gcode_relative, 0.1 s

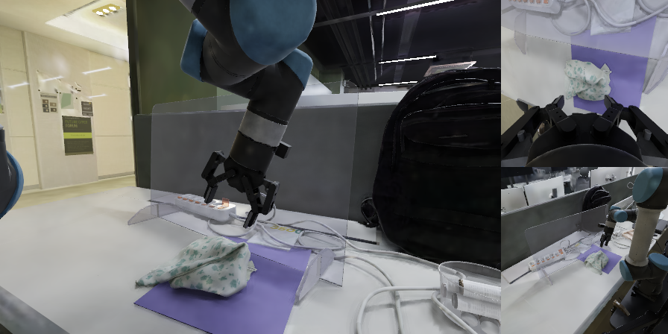R 403 -79 148, -1 41 -91, 6 -91 -41, 85. Camera 14 -324 295, 88 45 -13, 45 -89 1

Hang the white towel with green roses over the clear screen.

G91 G1 X0.3 Y-0.5 Z-1.4 A0.1 B-0.1 C0.3 S84.9
